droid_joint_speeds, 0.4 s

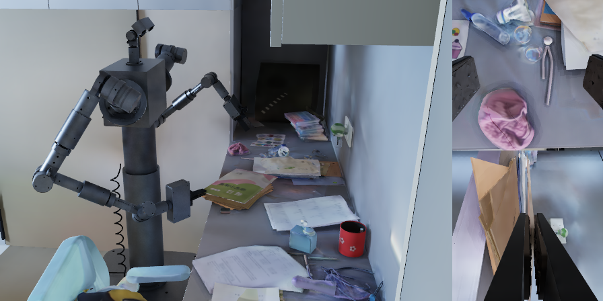R joints 62 -99 -108 -94 -40 -41 -51, 233 -112 45, 66 75 0, 0 0 100, 2. L joints 93 113 -86 -137 7 93 -11, 377 433 163, 59 -1 -81, -2 -100 0, 78. Camera 516 -1836 860, -10 93 -34, 99 11 0

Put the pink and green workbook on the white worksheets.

[-0.05, 0.07, -0.03, -0.19, -0.02, 0.11, 0.08, 1.00, 0.00, 0.00, 0.00, 0.00, 0.00, 0.00, 0.00, 0.00]
